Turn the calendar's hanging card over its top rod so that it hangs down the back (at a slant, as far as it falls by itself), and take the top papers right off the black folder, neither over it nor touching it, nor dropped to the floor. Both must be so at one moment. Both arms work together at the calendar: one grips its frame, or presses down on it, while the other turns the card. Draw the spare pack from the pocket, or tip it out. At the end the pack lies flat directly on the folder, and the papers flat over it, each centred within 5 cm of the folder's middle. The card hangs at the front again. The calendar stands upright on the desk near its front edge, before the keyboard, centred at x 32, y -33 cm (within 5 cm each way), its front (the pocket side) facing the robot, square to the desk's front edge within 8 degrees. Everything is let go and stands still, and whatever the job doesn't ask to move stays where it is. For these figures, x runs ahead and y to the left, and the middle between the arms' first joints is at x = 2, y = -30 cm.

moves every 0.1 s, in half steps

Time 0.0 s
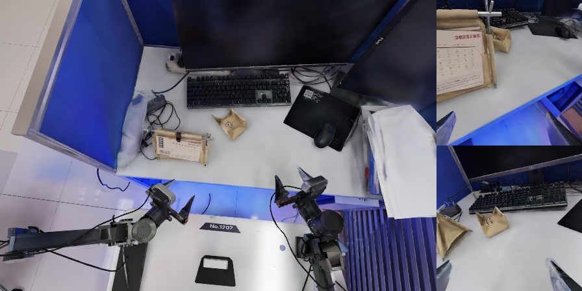C573 R562685285463518591591527532087 L478697273561532573579485441088

R480500510493490509460 L503498505512510514468
R458500521487482520460 L508496509521520529468
R433488531485470532466 L513490513538532542481
R419474538486466540485 L517480514549542548500
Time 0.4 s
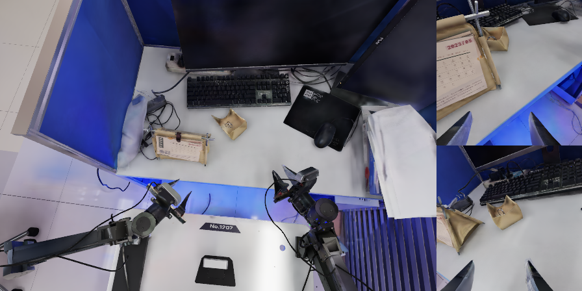C573 R554689289450525583583543537043 L478698275563534569571510430056

R414466542485462544495 L516470515557546550500
R414464542487462546500 L516464515563548549500
R412468541484462546500 L510460516570546547500
R414470539483462545500 L509456515575546546500
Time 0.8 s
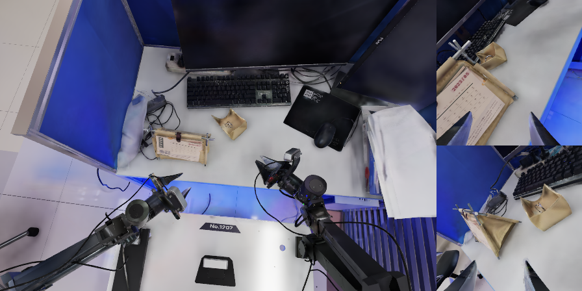C573 R538688297427520565558569543040 L479694280571531563541555427056

R415472537483462545500 L506450515581544546500
R416476536480462545500 L502446514585542544500
R416480536481458541500 L499444512591540543500
R413484536483456538500 L495446509593538543500
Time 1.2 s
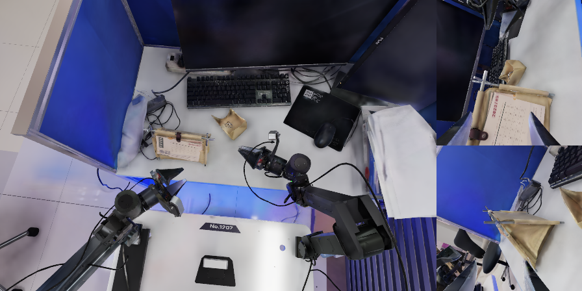C573 R522686306410507544527587542040 L477686284578522559504591460056

R421492532490456523500 L492448504592534542500
R431498527496456512500 L489448501590530540500
R450502519499464504500 L491458498574524532500
R461510510499472502500 L495466496560520524500
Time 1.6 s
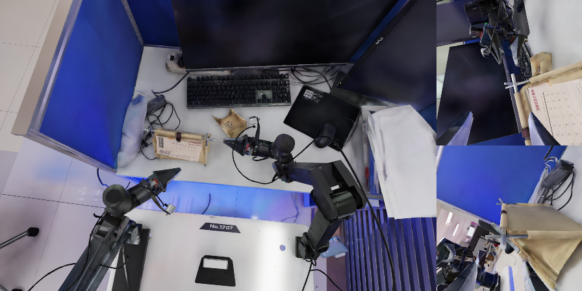C573 R510687313402500521509590543040 L475679286583513554479597508056

R480506502499484502500 L498478496536512513500
R492502497497492500500 L501486496516506505500
R498498496 L501490498507502501500
R497498498 L501492498
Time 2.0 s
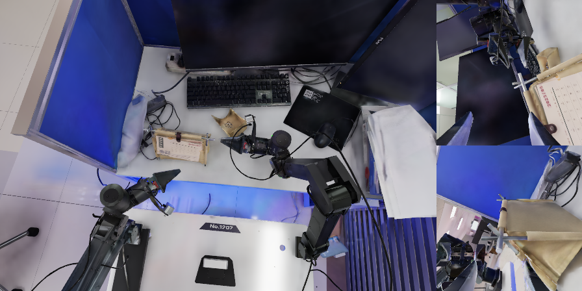C573 R508688313401500516507590542040 L475677285585511552476595519056

R498496496 L501492498
R500496497 L501492498
L500494500
L500496500
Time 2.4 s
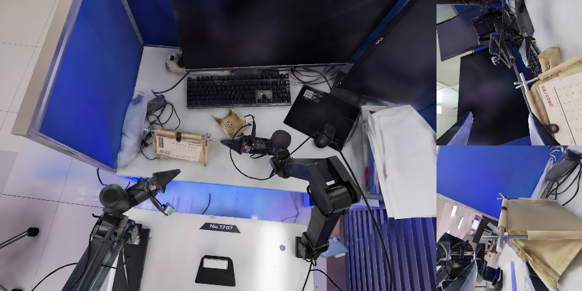C573 R508688313401500516507591542040 L475677285585510552476595520056

hold
hold
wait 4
R486500502
R475500503
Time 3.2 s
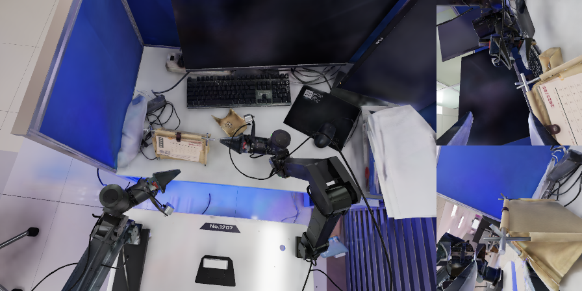C573 R507687313401500515506590543040 L475677285585510552476595521056

R461504505
R454508507
R461510508
R472508506
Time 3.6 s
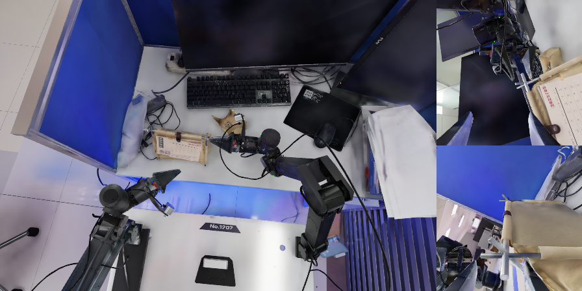C573 R499686313401500514506590543040 L475677285585510552476595521056

R488508506
R495508503
R499508504
R499506504
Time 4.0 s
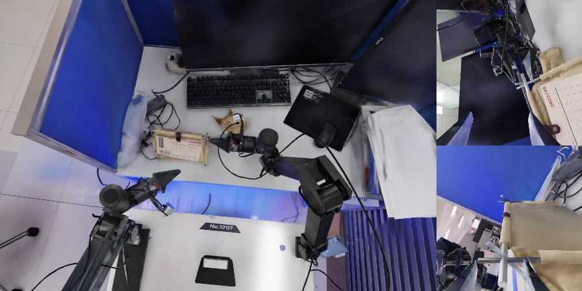C573 R498687314401500515506590543040 L475677285585510552476595521056

R499506502
R500506500
R500506500
R500504500
R500504500
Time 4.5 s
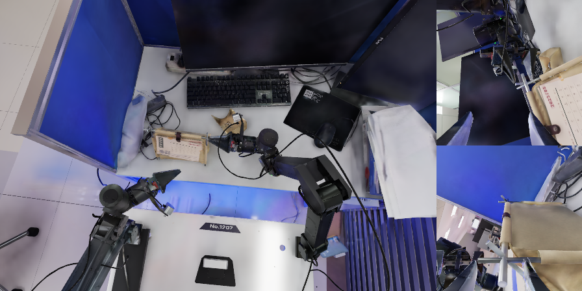C573 R498687314401500515506590543040 L475677285585510552476595521056

R500504500
R500504500
R500504500
R500504500
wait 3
R500504500500500500460
R500502500500500500460
R502506501497502498473
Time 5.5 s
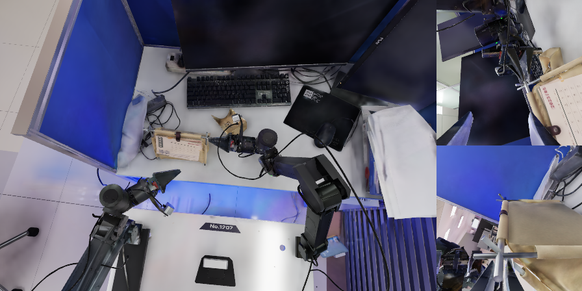C573 R498688314401501515507590542007 L475677285585510552476595521056

R502492501503500500492
R502494501502500501493
R500494500502500501493
R500494500
R502496501
R502496501
R500494500
R498496499
R500496500
R500496500
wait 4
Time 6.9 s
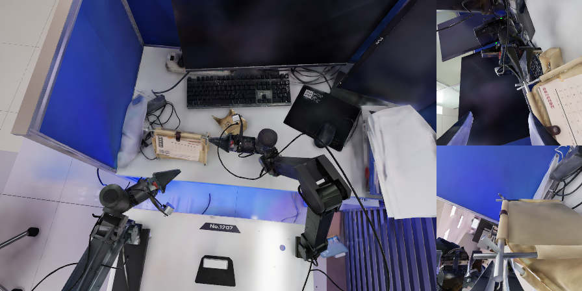C573 R498688313401501515507590542007 L475677285585510552476595521056

R498472499
R500450497
R513426493513500500493
R523412487526498500493
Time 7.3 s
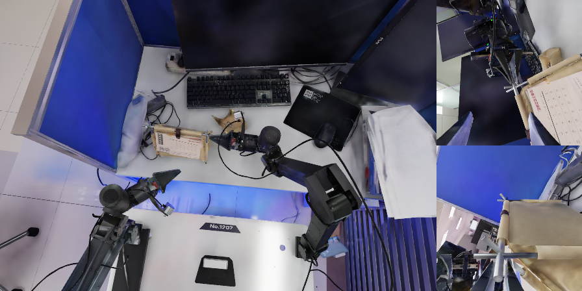C573 R499679313401501516508589544007 L475677285585510552476595521056

R542428482544494496493 L495502509515506507500
R555454482553494494493 L491506518531512512500
R559474480557494492493 L486508524552520518500
R559474477562494493493 L485510526565526521500
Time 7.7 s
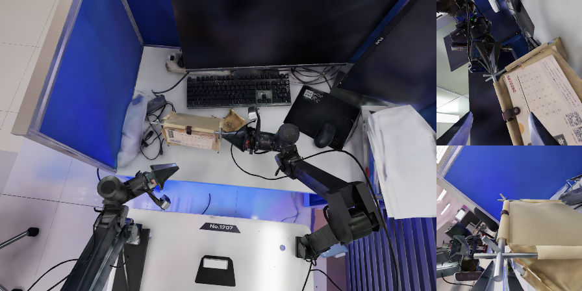C573 R510671311401500516511572569007 L472679290588507547472587540056

R558470474565492492493 L486506527574528522500
R560470476565492492493 L489502527578528523500
R559472477565492492493 L497500533578528520500
R559474477562492493493 L504502541578530518500
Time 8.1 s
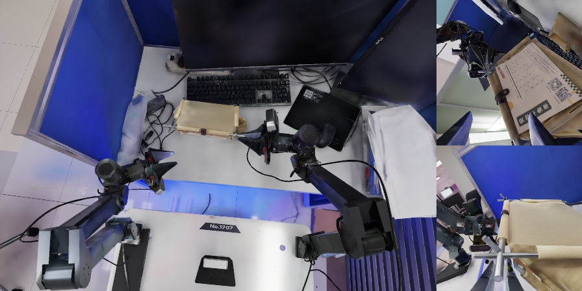C573 R522666308401500513512541590007 L471680298595502532473558577056

R554476479559492493493 L517506546573530514500
R552478480556492493493 L527506549567530512500
R540482481546494493493 L526506541552524508500
R531484483537494496493 L522508530539518505500
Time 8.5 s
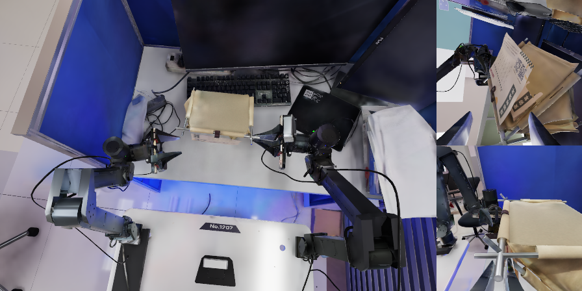C573 R532662306401500512512512599007 L475681307599499515486523596056

R514492488522494497493 L513506513520510503500
R503496492511494499493 L506504502507504501500
R498496493506496499493 L501504496
R498494493 L500502497
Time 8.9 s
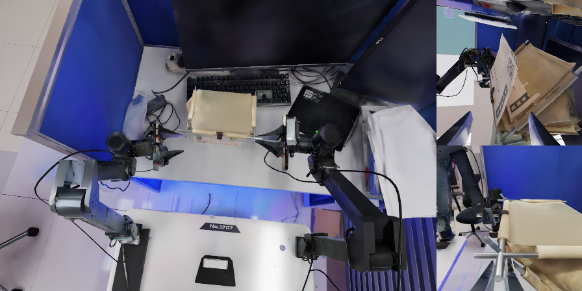C573 R533662305401500511511506599007 L476681309599498511489516598056

R499494494504496501493
R498496496
R498496496
hold
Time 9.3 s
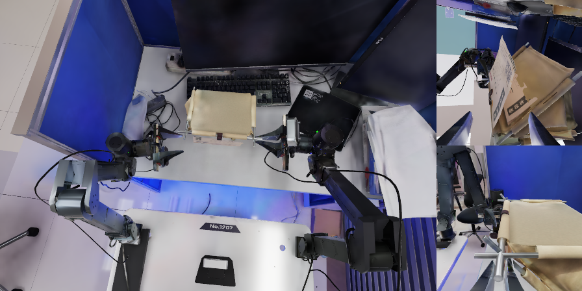C573 R533661304400500509509504599007 L476681308599498511489517598056

hold
hold
hold
hold
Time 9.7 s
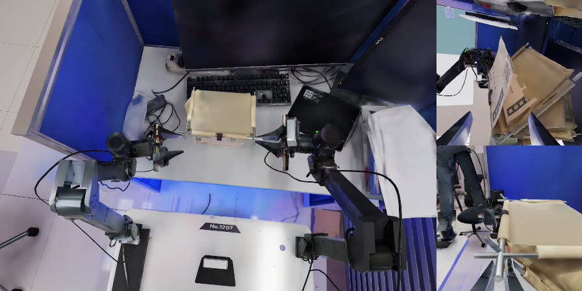C573 R533661304400500509509505599007 L476681308599498511489517598056

L518498499
L538498500
L557496502
L565494505
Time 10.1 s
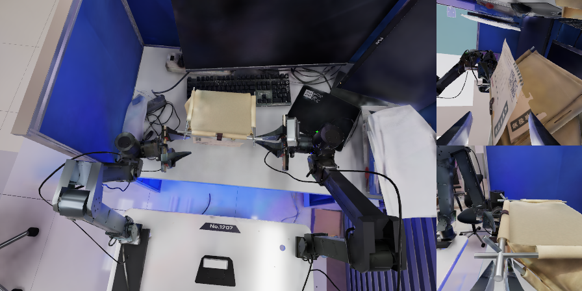C573 R533661304400500509509505599007 L485681307600499510491519598056

L555492508504496501500
L539494508503494500500
L519496508
L506494505
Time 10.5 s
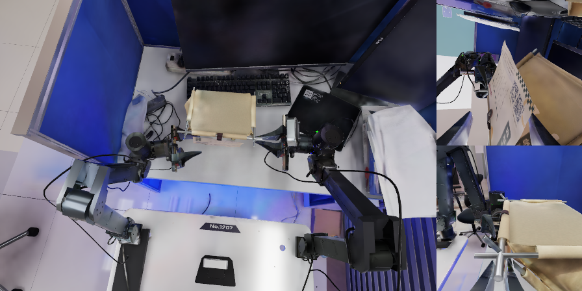C573 R533661304400500509509505599007 L491681308599499511489519598056

L502496504
L502496504
L500496503
L500496503
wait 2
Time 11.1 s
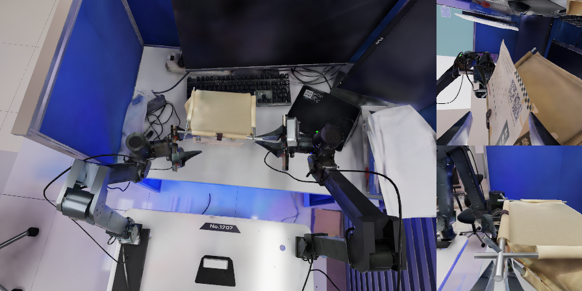C573 R533661304400500509509505599007 L491681308599499512488518598056

hold
hold
hold
L499496482497500500460
L497492465493500499460
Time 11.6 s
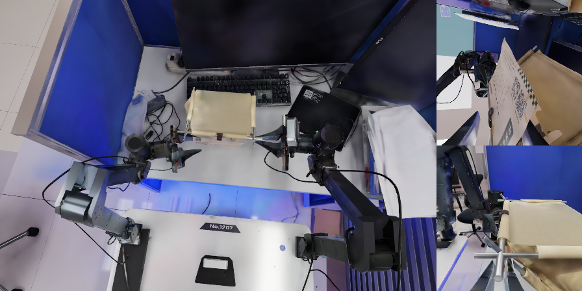C573 R533661304400500509509505599007 L491679306599499512488518598032

L496484446451502495469
L494476439413502491488
L494464442390504488500
L495458451382502489500
